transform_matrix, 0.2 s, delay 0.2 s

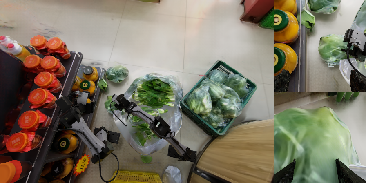R 279 289 129, 22 64 -73, 95 -32 0, 44. L 177 402 409, 61 1 -79, 1 -100 0, 74. Camera 19 46 1213, 34 8 -94, 22 -98 -1
right matrix: 0.238 0.947 0.218 0.279 0.694 -0.323 0.644 0.289 0.680 -0.002 -0.733 0.129; gripper: 0.044
left matrix: 0.792 0.014 0.610 0.177 0.011 -1.000 0.008 0.402 0.610 0.000 -0.792 0.409; gripper: 0.074

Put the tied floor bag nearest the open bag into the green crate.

right matrix: 0.253 0.941 0.225 0.280 0.695 -0.339 0.634 0.287 0.673 -0.004 -0.740 0.119; gripper: 0.029
left matrix: 0.792 0.014 0.610 0.177 0.011 -1.000 0.009 0.402 0.610 0.000 -0.792 0.409
